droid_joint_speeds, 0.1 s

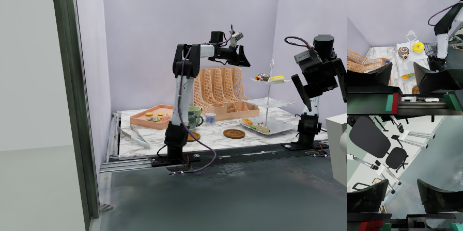R joints 140 61 62 -21 -5 26, -282 -91 297, -76 56 -34, 65 61 -45, 88. L joints -43 105 105 -9 48 8, 307 -133 352, -1 -99 -12, -100 1 -1, 65. Camera -875 492 478, 93 -19 -30, -20 -98 0

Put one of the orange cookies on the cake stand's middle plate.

[0.00, 0.00, 0.00, 0.00, 0.00, 0.00, 0.00, 0.44, -0.50, -0.86, 0.28, -0.36, -0.13, 0.25]
